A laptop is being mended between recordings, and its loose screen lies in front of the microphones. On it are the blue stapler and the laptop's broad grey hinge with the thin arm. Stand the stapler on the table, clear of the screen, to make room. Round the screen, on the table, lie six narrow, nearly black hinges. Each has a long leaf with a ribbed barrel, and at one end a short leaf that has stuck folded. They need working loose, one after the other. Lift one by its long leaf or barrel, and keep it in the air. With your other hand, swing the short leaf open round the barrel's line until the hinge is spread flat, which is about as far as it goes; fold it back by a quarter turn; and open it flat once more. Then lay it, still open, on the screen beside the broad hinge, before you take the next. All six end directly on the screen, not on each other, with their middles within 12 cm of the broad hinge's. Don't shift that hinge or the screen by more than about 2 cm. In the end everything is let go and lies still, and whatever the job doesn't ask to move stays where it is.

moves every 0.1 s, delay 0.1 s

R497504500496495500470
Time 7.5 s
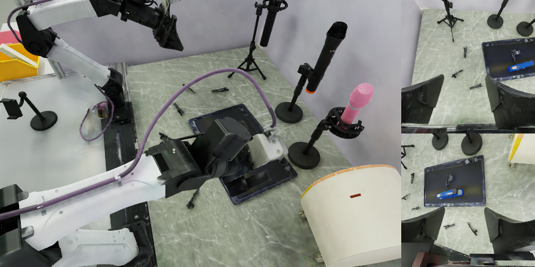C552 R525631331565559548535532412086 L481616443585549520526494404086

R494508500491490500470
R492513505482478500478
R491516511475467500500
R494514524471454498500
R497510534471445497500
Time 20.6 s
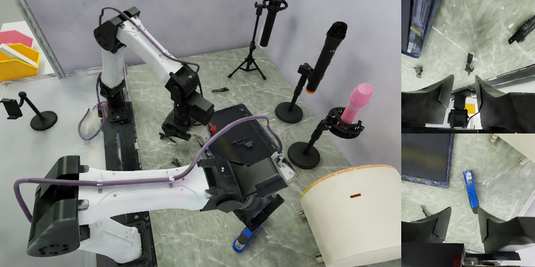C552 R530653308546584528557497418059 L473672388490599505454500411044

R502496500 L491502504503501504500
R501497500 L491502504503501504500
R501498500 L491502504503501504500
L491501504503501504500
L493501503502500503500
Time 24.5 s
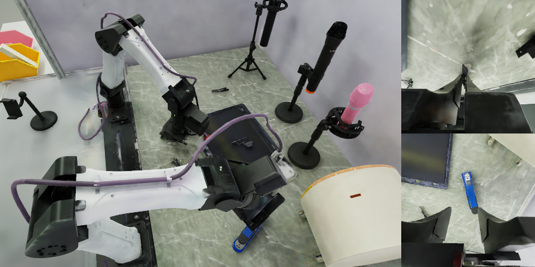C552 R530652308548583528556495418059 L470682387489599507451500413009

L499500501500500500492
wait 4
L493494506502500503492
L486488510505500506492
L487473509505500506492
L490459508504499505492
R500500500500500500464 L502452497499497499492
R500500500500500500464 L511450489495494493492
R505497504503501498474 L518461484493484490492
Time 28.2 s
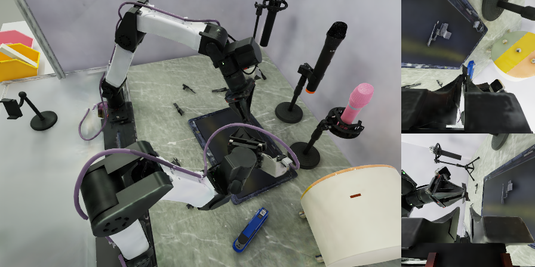C552 R530640364545512588516596478023 L536643378547582469577444469009

hold
hold
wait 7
R499494501505500505500
R498486502511499510500
R499484503517499519500
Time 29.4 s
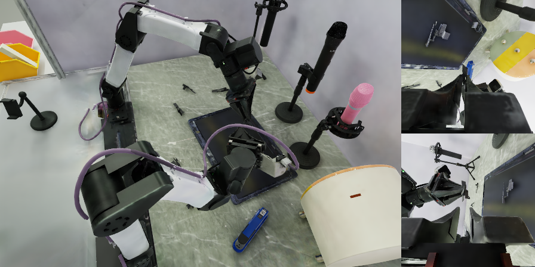C552 R530640364545511589513597481023 L536643378548582469577444469009

R499484504521498526500
R503494503519499528500
R505502501516500527500
R508504503511501519500
R508503505507501512500
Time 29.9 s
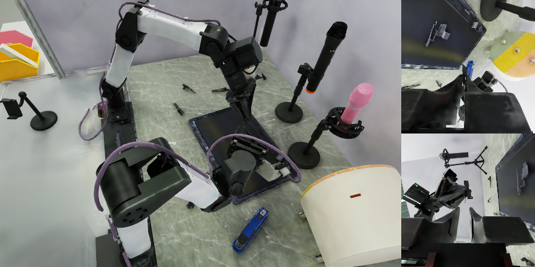C552 R530641366541509591481598499023 L536643378548582469577444469009

R508497507504501505500
R508492509503500500500
R507487510503500497500
R507486510503500496500
R506487507503500497500
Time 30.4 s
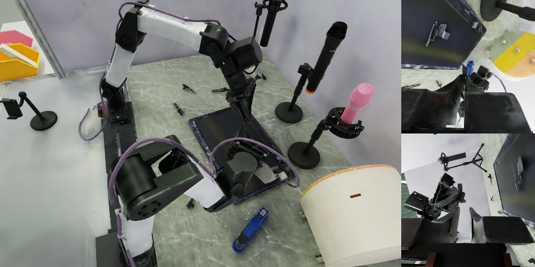C552 R531644368540510591474597500023 L536643378548582469577444469009

R506487504503501497500
R507487504503501497500
R507487504503501496500
R506487504502501496500
R506488504502501496500
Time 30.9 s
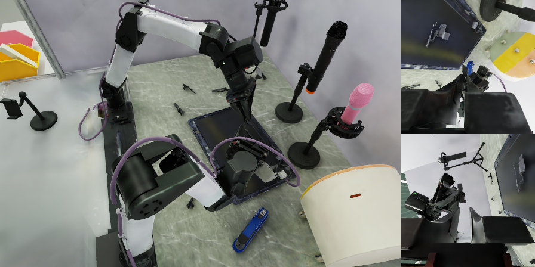C552 R531643369540510591474597501023 L537643378548582469577444469009

R505489502502501497500 L498501500
R503494501 L498501499
R501499499 L498501499
R501502498 L498501500
R500502498
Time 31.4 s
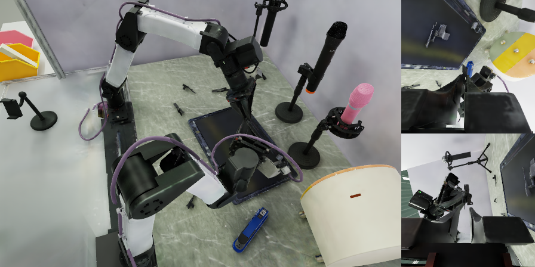C552 R533640370540506591478597503023 L537643378548582469577444469009

R499502498
R499502499
R499502499
R499502499
R499502499
R499502499
R499502499
R501505499498501502500
R502508498497503504500
R502505499497503503500
R500500500498502501500
R499497500499501500478
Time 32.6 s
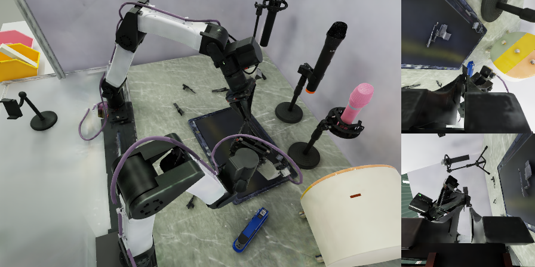C552 R534641370542509590475597502023 L536644378547583469577444469009

R498496501499500499478
R497496501499499499487
R497497501
R497497501
R497497501
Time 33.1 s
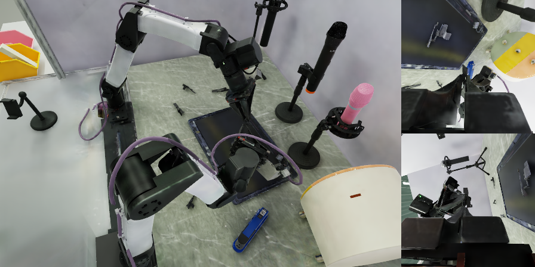C552 R534641369543509590475597502001 L536644378547583469577444469009

R498498501
R498498501
R497502501496498493500
R497506501493498488500
R498509501486496475500
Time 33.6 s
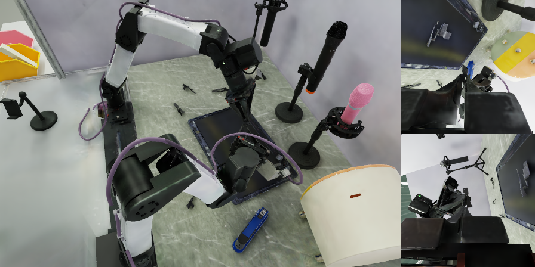C552 R533641369543510590478598499001 L536644378546583468577445469009

R499511500480495464500 L502498500
R502509499474495453500 L503497500
R504507499471495445500 L504495500
R505506499468495440500 L505495501
R507505498467495437500 L504495500
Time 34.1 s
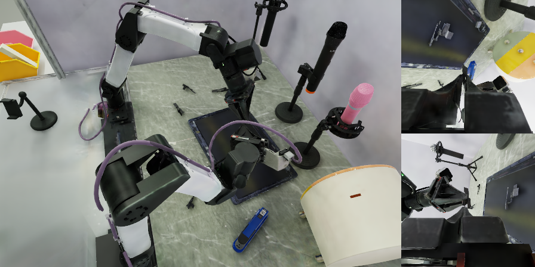C552 R532640369543509590531592475001 L535645378546584469578446468009

R508504498467495436500 L504495500
R509502497467496435500 L504495499
R508501498468496436500 L503496500
R507500498469497438500 L502497500
R504501500474497448500 L501498500
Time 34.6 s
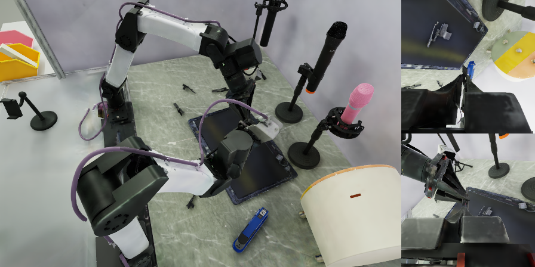C552 R532639370542508590582539458001 L536644378547583469577444468009

R500502501479497457500
R499503501486498471500 L498499500
R497504501491498482500 L497500499
R498504500495499491500 L497500499
R499505500497499495500 L497500500
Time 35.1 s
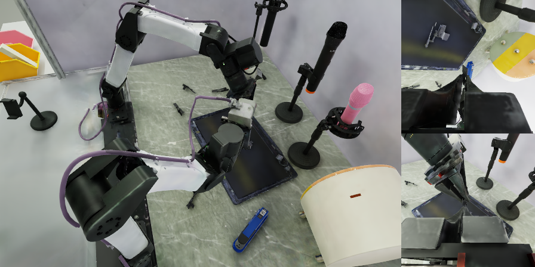C552 R532638371542509590591493459001 L537644378548582469577443469009

R497505500500499501500 L498500500
R495506501501499506500 L497501500
R493505502507499518500 L497501500
R491504503513499530500 L498501500
R493501503521501545500
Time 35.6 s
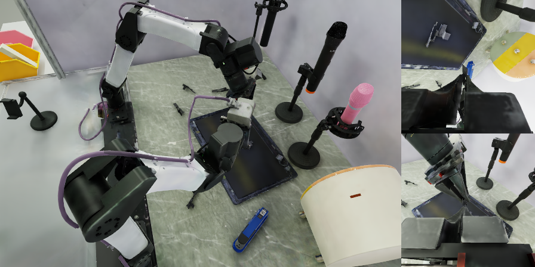C552 R531638371542509590591496458001 L536644378547583469577445469009

R496497502526502554500 L502499500
R499495502530502561500 L504498500
R501493503533501564500 L505498500499498497492
R503492505535500565500 L506498501500497498492
R504491505536501565500 L506498502500497497492
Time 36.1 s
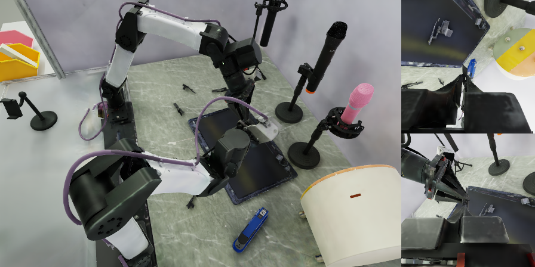C552 R531639369544510589565565460001 L534644377545583467577445467009

R505492504534501562500 L506499502500497498492
R506494503533502559500 L505499502500498498492
R504498503527501548500 L503500501
R502502502521500539500
R499503502515498526500 L499502499
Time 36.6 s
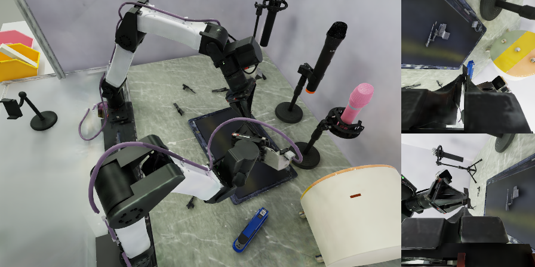C552 R534639369546510588512598482001 L536643378548582469576443468009

R497504502510497517500 L498503499
R497504502506497510500 L497504499
R496504501505497506500 L497504499
R496504501504497504500 L497504499
R496504501503496503500 L497504499
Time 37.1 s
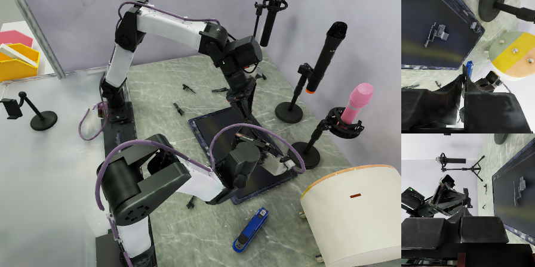C552 R534639369546511588496599490001 L537643378549582469576443469009

R497503502503496502500 L498503499
R497503502503496502500 L498503500
R497502502503497501500 L498503500
R496502501502497501500 L498502500
R496501500 L498501498
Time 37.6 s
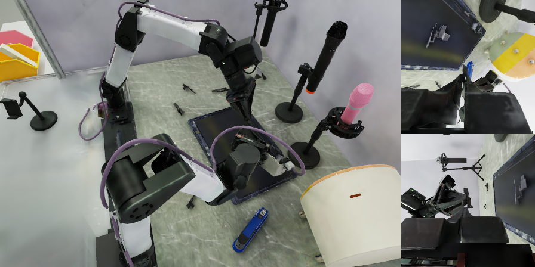C552 R534640370545509589493600493001 L537643378548582470577443469009

R497500500 L498501498
R497500500 L498501498
R497500500 L499500499
R498500500
hold
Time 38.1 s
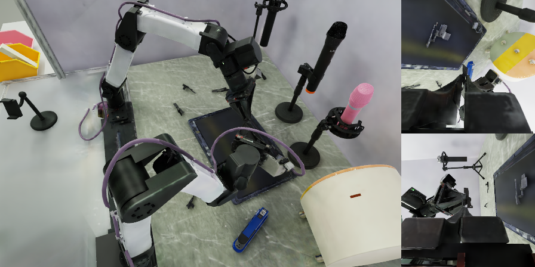C552 R534640370544509589493600493001 L536643378548582469577444469009

hold
hold
hold
R500503500496499494500
R500507500492499488500
R501510499485498475500
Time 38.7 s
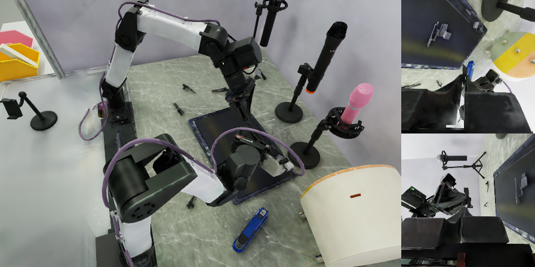C552 R533640370543509590494600493001 L536644378547583469577444469009

R503512498478498463500 L502499500
R505510497472498452500 L503498500
R507508497468499444500 L504498499
R509507497466499440500 L504498499
R510505497465500437500 L504498499
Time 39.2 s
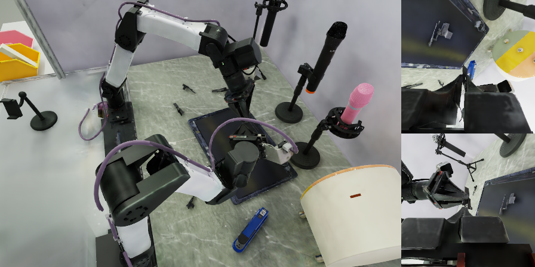C552 R532640370540506591543587475001 L535644378546583469577445467009

R511504497465501437500 L504498499
R511502497465503436500 L503498499
R509502498468503441500 L502499499
R506501499471503447500
R503503499478503461500
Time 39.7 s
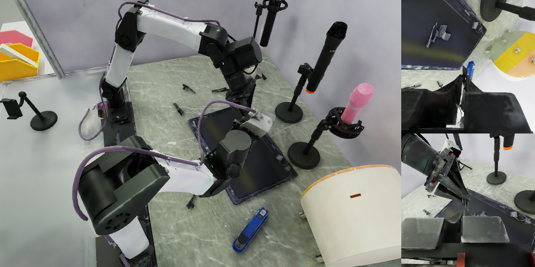C552 R532638371539506592589522461001 L536643378548582469576443468009

R500504498483503472500
R500505497489504484500 L498501499
R500505497492504492500 L498501499
R501505496495504497500 L498501499
R501505496496505499500 L498501499
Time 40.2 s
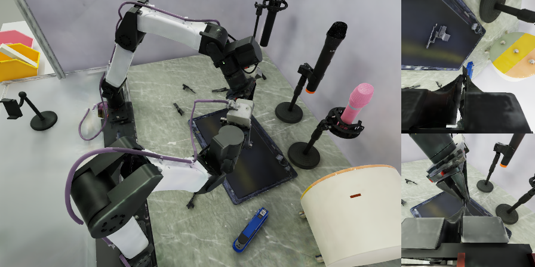C552 R531638371539506592592489462001 L537643379548582469576443469009

R501505496496505500500 L498501499
R501505496496505500500 L498501499
R501505497496504501500 L498501499
R501506497497503501500 L498502500
R501507498497502502500 L499503501
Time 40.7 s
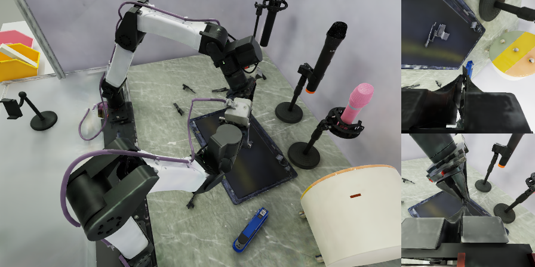C552 R531638371541507591591487460001 L536643378548582468576443469009

R502507498498502502500 L499502501
R502506498 L499502501
R501505499
R501504499
R501504499
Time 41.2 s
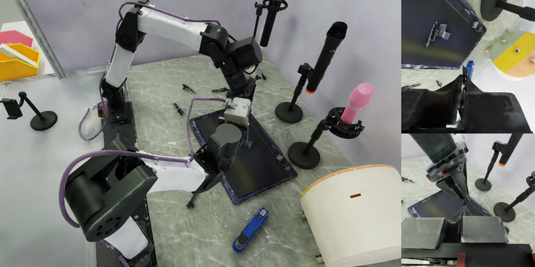C552 R531638371541508591591487460001 L536644378547582468577444469009

R501504499
R501503499
R501503499
R501503499
R501503499
R502503499
R502503499
R502503499
R502502499
R501502499
R501502499
R500503499499500501522
R499504499499499501522
R494503492499498501519
R492493488502497499500 L499502502
R491495475501501501500 L499504502
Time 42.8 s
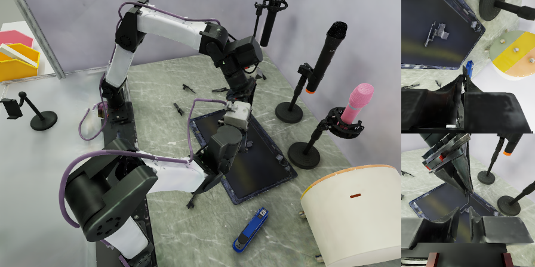C552 R529645369541517590591490460022 L536643378548582468576443469009

R492493465500505503500 L498504502
R498499452495514510500 L495507504504505500492
R504510445490521518500 L492510505508509499492
R507508435487529522500 L485518506517521498492
R508505426486535524500 L479526507524532497492
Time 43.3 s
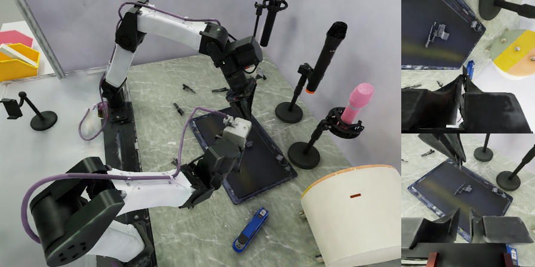C552 R526652353548534581586498449022 L536643378548582468574443465009

R509481434492532515522 L472533507531543497492
R513458445498528505522 L470538507535551496492
R513453467503519497516 L472540508537557497492
R513457482505512494500 L473541510538559498492
R512467495506506494500 L475539514537561499492
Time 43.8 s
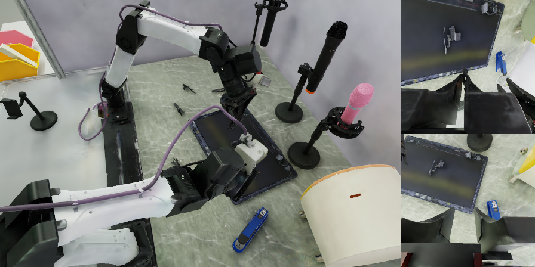C552 R527650330563554555564503423044 L528650378540588473540457419009

R512471500507504494500 L475536517536563499492
R514469503508503492500 L477532519535565501492
R515467505508502491500 L480528520534565502492
R515466506508502490500 L483525520533566503492
R515466506508502490500 L484524520532567505492
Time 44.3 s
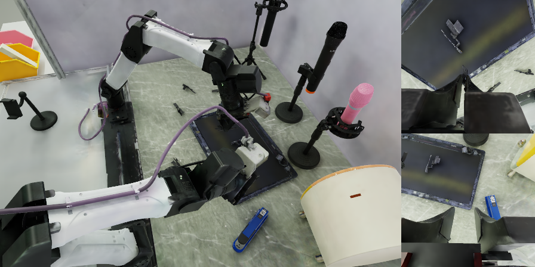C552 R526651328563557552562504422044 L522660380528595484471492405009

R514468506508502490500 L487521516529565506492
R512474505507501492500 L492519513527563506492
R509483504505500494500 L497520506521552505492
R505491504502500496500 L500521502517542503492
R502497503 L501526501512528503492
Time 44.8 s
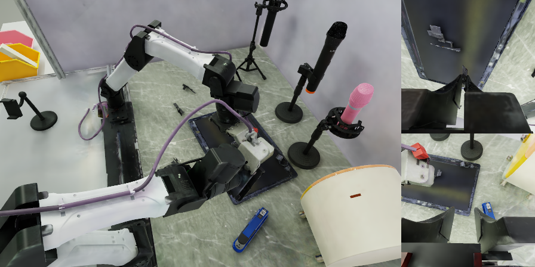C552 R530643329569548554560504420044 L520665381519598495414514451009

R500500503 L501531501509518502492
R499502501 L497536505507510504492
R498503501 L492541508507506506492
R498503500 L488537510507504507492
R498503500 L488531510506503507492
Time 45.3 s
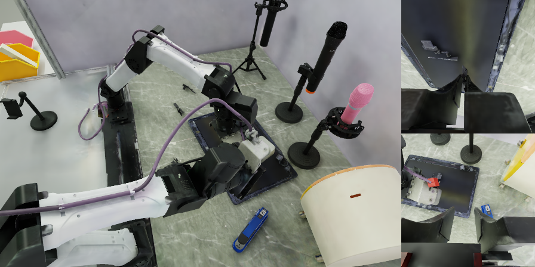C552 R530642329570547554560504420044 L520671380519598496408516464009

R498503500 L490523508505503506492
R498503500 L492518507505503505492
R498503500 L492516507505502505492
R498503500 L492516507505502505492
R499503500 L491516507505502505492
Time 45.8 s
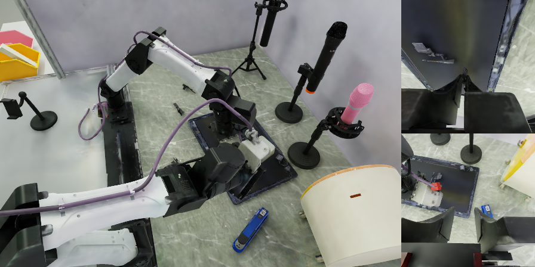C552 R530642330570547554560504420044 L520674381517598497408515465009

R499503500 L491516507505502505492
R499503500 L491515506504501505514
R499503500 L492511504503501504513
R499503499 L496505500502501502532
R500503499 L499500498501501501522
R500503499 L500498497500500501515
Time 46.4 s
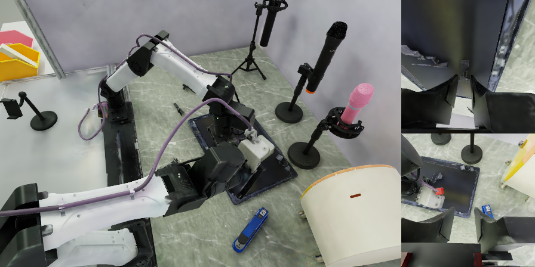C552 R530642330570547554560503420044 L518679382514599501407513467033

R499502499 L500498498
R499503499 L502495498
R499503499 L503494498
R499502499 L502494498
R499502499 L503494498
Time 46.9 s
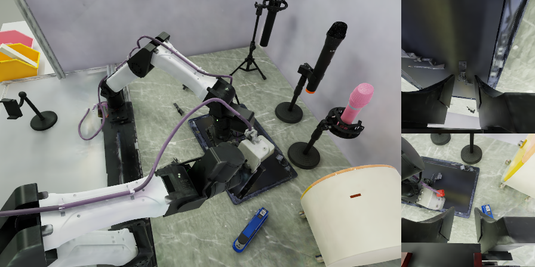C552 R530642330570547554560503420044 L517679382512599502406512467041

R499502499 L502495499
R499502499 L501497499
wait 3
L495496503501500502500
L489494506503500504500
L490483506503500504500
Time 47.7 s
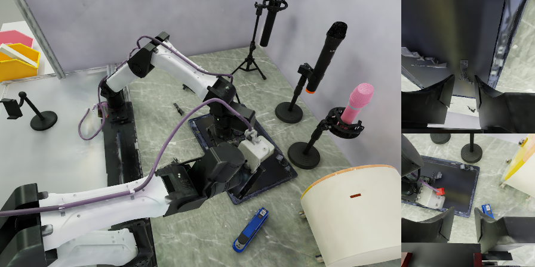C552 R530642330570547554560503420044 L517678382511599502406511467041

L493472504502500503500
L502465499499500499500
L507465497498500496500
L506476506499499497500
L505483515500498498500
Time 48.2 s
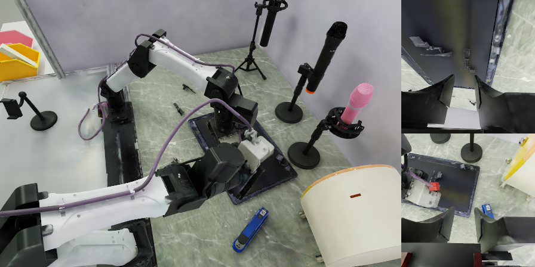C552 R530643329569548554560504420044 L518669381513599501406512467041

L502489539501494501500
L502488561502490502500
L496488587502486503500
L490484599502484503500
L481481598502484502500
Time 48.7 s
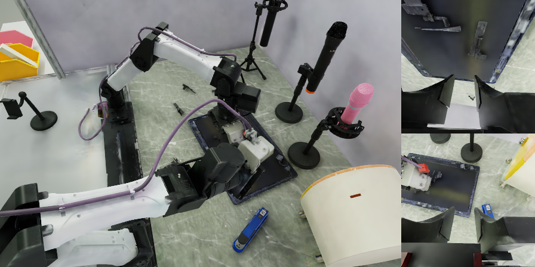C552 R530643329569548554560504420044 L517670399505600506410507457041

L477481592501484501500
L468486585501485501500
L462491582501485502500
L458495575501485501500
L458498569501486500500
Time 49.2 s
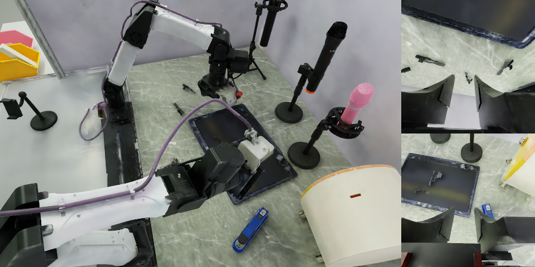C552 R530643329569548554560504420044 L505667435496600507424501435041

L462504554501488499500
L468510543501490498500
L477514525501495499500
L483516514501498500500
L490511507
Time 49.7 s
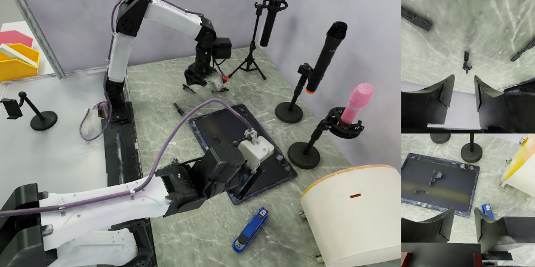C552 R530643329569548554560503420044 L490672453490599505437498422041

L493506504501501499500
L495501505
L496499505
L496498505
L495498504
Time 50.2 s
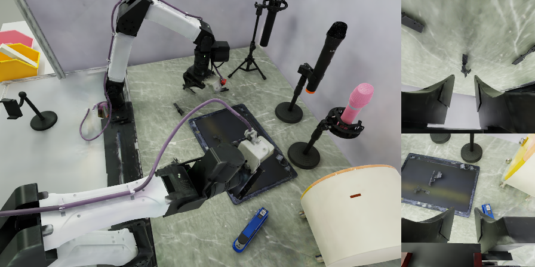C552 R530643329569548554560503420044 L490674453490599505437498422041

L495498504
L495498504
L495497504
L498496504
L500496503
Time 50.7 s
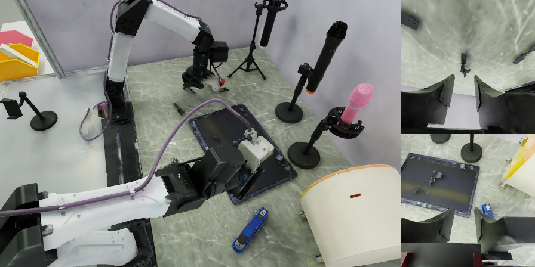C552 R530643329569548554560503420044 L488674454490599506437498423041

L501498501
hold
hold
hold
L502502500501500500488
L505504501501500498488
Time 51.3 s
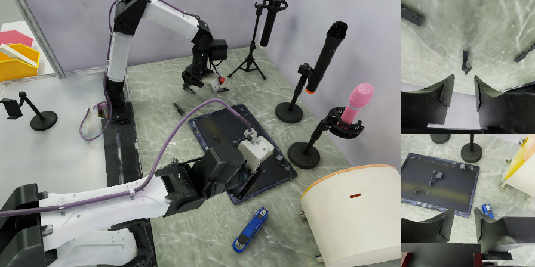C552 R530642329569547554560503420044 L488674455491599506436499423040

L506510501501500498491
L507515501501499498500
L503521500
L500525500500499501500
L496526499499499504500
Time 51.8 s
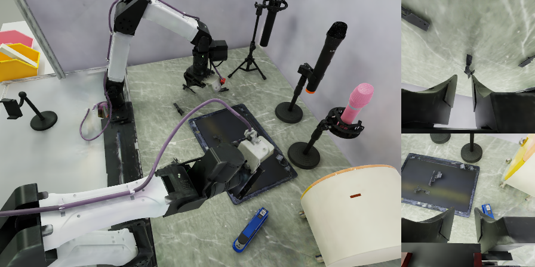C552 R530642329569547554560503420044 L490676455494600508436502423030

L495524499499499505500
L496520499499499505500
L495516499499499504500
L496512499499499504500
L496511499499499504500
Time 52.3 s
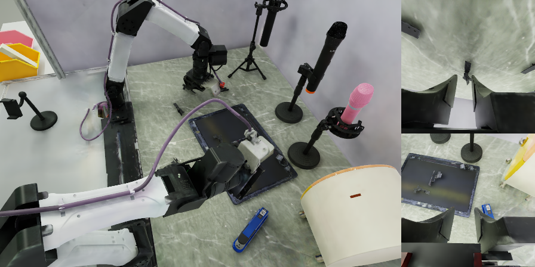C552 R530642329569547554560503420044 L489680455493599508436501423030

L496511499499499504500
L496511499499499504500
L497509499499499503485
L498505499500499502485
L500501499500499500489
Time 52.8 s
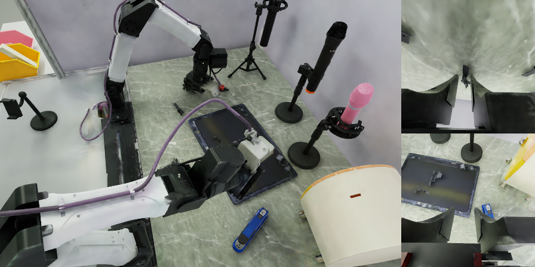C552 R530642329569547554560503420044 L488682455490599507436499423021

hold
hold
hold
L500500500500499500484
L500500500500499500485
L500501500500499500490
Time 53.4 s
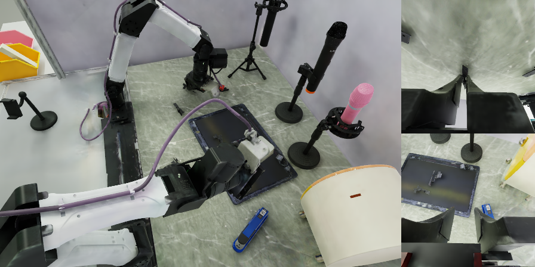C552 R530642329569547554560503420044 L489682455490599508437500423009

L499501499499500500491
L499501499499500500491
L499501499499500500491
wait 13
L490495498499500505492
L480488496498500509492
L481470496498500509492
L483453496498500509492
R500500500500500500478 L503442498501496499492
